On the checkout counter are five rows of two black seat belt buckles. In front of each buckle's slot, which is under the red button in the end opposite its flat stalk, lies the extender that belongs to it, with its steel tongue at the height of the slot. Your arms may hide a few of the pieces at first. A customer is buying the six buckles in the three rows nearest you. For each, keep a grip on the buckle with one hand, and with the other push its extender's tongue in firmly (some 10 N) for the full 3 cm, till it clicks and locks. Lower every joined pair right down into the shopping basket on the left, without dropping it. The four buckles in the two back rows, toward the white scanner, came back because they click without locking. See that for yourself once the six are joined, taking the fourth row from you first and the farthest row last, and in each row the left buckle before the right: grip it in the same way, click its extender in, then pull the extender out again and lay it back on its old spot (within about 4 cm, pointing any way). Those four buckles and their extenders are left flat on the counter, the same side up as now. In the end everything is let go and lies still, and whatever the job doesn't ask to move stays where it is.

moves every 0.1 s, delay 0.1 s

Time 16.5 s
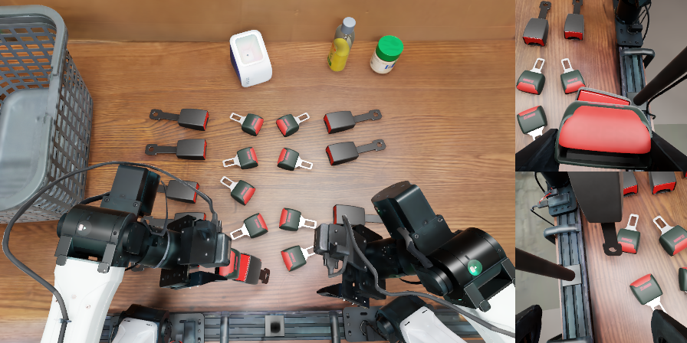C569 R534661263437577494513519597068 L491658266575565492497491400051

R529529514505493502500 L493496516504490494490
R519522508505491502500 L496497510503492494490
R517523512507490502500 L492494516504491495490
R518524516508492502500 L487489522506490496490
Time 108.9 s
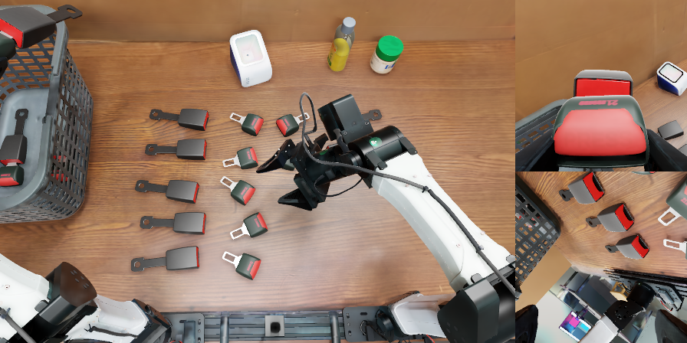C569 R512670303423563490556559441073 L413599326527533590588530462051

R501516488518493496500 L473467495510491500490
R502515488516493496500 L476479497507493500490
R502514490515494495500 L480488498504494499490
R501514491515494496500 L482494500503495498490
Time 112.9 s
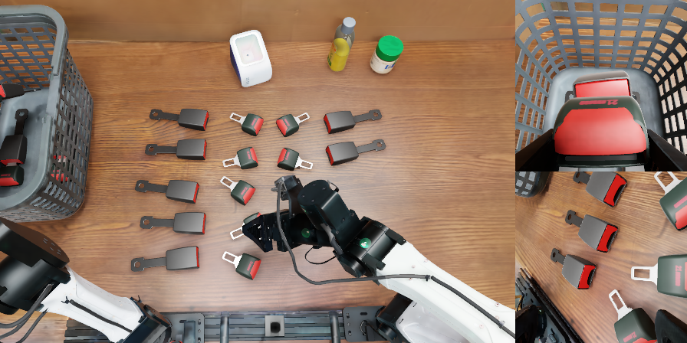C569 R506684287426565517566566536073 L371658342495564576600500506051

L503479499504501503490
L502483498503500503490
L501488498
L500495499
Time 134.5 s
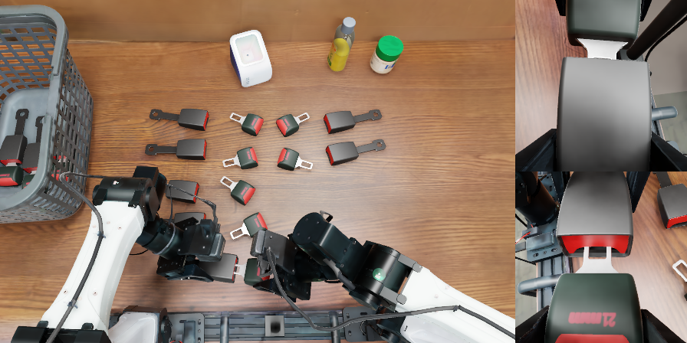C569 R506680263428569496516522596051 L485683267567567468482473405050

R482476501504497510490 L538458507497492469490
R488484500502497506490 L527470505498494477490
R493490500501498504490 L520480504499496484490
R495494500501499502490 L513487503500497490490
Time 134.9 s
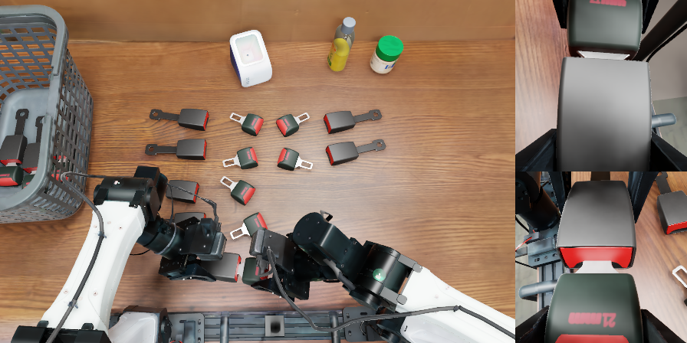C569 R506679264427568496516522596051 L486682267568566468482473405050

R497497500500499500490 L507492503501498494490
R499499500500500499490 L503496502501499497490
R499499500 L503497502501500498490
R500500499 L499500501502500500490
R501501500500500498490 L496502501502501503490
R502502499 L494504501502502504490
R503503499500500497490 L491506501502502506490
R503503499500500497490 L489508500503503508490
R504504499499500496490 L487510500503503509490
R505505499499500496490 L485511500503504511490
R505504500499501496490 L485511500503504511490
R504504500500501496490 L485511500503504511490
R504503501500501497490 L485511500503504511490
R504503501500501497490 L485511500503503510490
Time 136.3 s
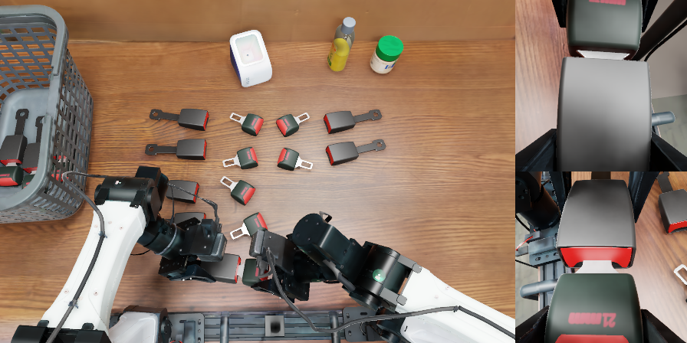C569 R506680263427569496516522596051 L486682267568566468482473406050

R504504501500500496490 L485511500503503510490
R505504501499501496490 L485511500503503510490
R504503501500501497490 L485511500503503510490
R504503501500500497490 L485511500503503510490
R504504501500501497490 L485511500503503510490
R505506502500501497519 L491505502503502506490
R506508504500501498519 L496500504503500501490
R506508504500501498514 L497500504
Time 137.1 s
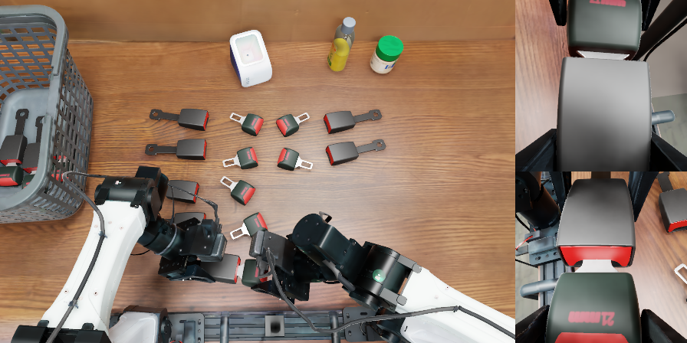C569 R506680263428569496516522596061 L485683266566567467481472406050

R505507502 L500497505503499499490
R503504503 L486498511505499499490
R503503504 L472499517508500500490
R503504504 L468501519510502501490
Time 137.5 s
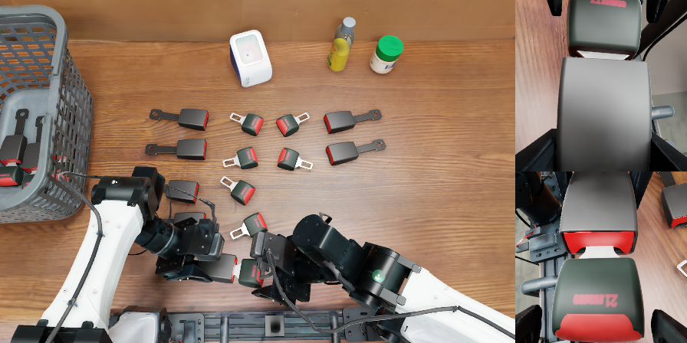C569 R506681262428569495516523596068 L483683267567568468484472405050

R505511514504495499500 L468502525513499504490
R506518522507490500500 L467501528513493506490
R504518517507489500500 L475500523510494505490
R500511518510484503500 L477493524510490505490
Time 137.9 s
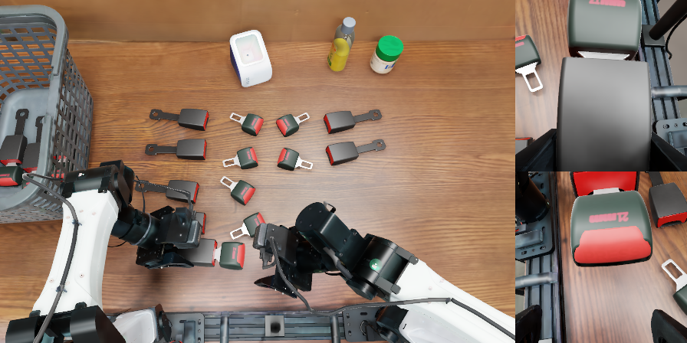C569 R508684268428570496514520597068 L473683275566572479492479402050

R495503525513482506500 L478486526511487506490
R494505532514479507500 L473478531512482507490
R493503532516477508500 L472473532512479507490
R492497524514481509500 L478477523509483506490
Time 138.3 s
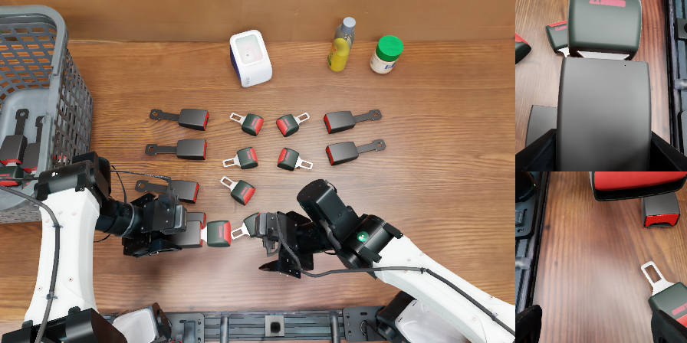C569 R509689276428569491500513599068 L466680283565576495507488401050

R493498522514481508500 L478476522508483505490
R494500525513480508500 L475473523508481505490
R495502524511483506500 L477474522508483505490
R495505523511483507500 L475473522507483505490
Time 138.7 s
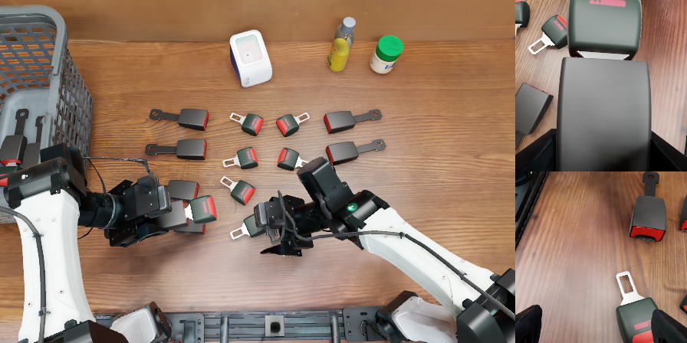C569 R508692284426566485483502598068 L459673289561579511525493404050

R494505525512482507500 L472472524506481505490
R495506525511484507500 L472473523506482504490
R495511523512485507500 L471473522505482504490
R495515522512485507500 L470472522505481504490
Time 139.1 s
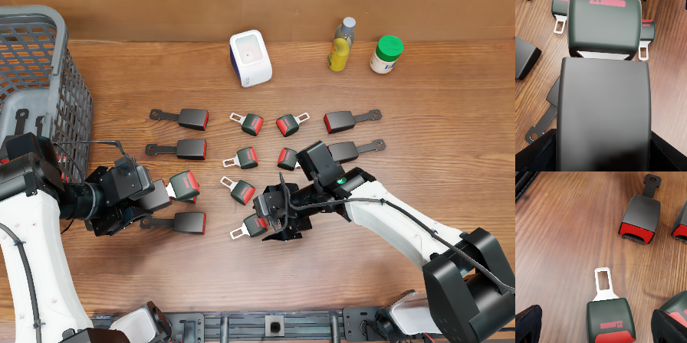C569 R507696291426564480469493595068 L452666295555580525542499409050

R495516520510487506500 L471472521505483504490
R493516512505491504500 L471470519506483504490
R492516503499494502500 L470470519506482504490
R493510502498496502500 L467468519506481504490
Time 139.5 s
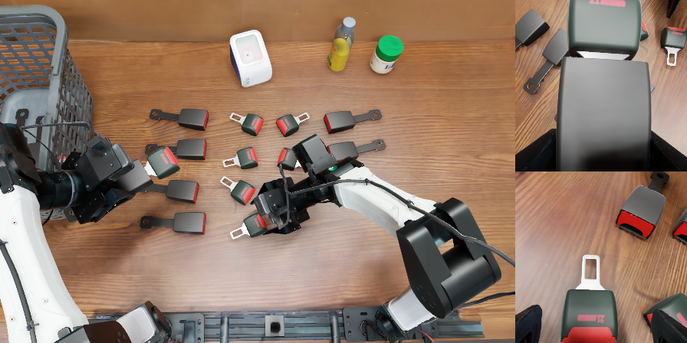C569 R507703295426563475459487590068 L444658301548580536557503418050

R493503503499498502500 L465466519506481504490
R494497504 L465466519505481505490
R494497504 L463468519505481505490
R495497504 L461469518505481504490
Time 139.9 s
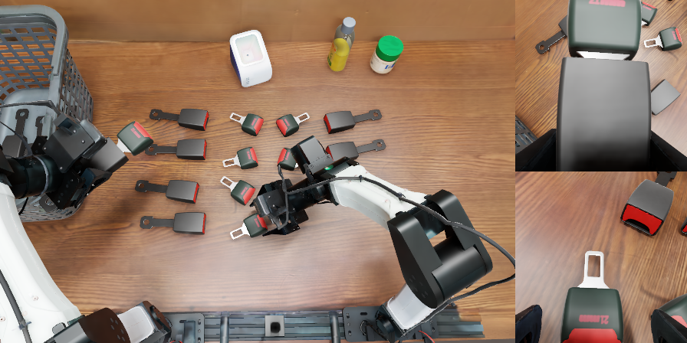C569 R507705295426562474458488590068 L435649307538580547570508429050

R495497504 L459470517505481504490
R496498504 L468476512504486504490
R498500502 L467479512505487504490
L462481514505487504490
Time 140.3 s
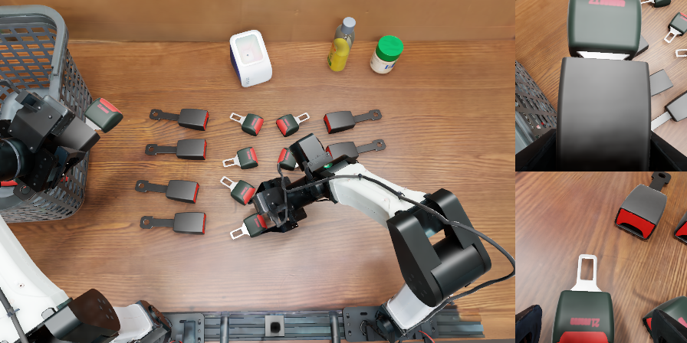C569 R506704296425561474458487590068 L425643312529579553581509442050

L454480517506486505490
L462483514505488505490
L462483513505488505490
L459482514506488505490
